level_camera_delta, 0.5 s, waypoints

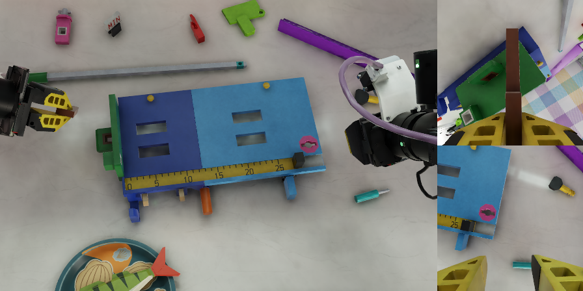R 240 681 327, -19 87 46, 93 1 37, 34. L -208 749 386, 76 64 13, 26 -48 84, 9. Camera 859, 4 91 41, 100 -4 0

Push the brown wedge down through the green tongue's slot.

R500500500500500500501 L527462489463473480491
